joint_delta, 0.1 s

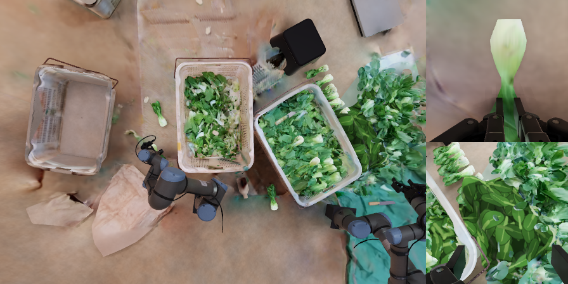R joints -71 -54 -112 -76 82 15, 376 -543 619, 50 1 -87, 1 -100 -1, 88. L joints -19 -132 -121 -28 91 31, 265 866 18, -8 -18 -98, 63 -77 9, 13. Camera 565 617 2193, -7 -6 -100, 13 -99 5

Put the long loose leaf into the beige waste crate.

L499503500498501499487
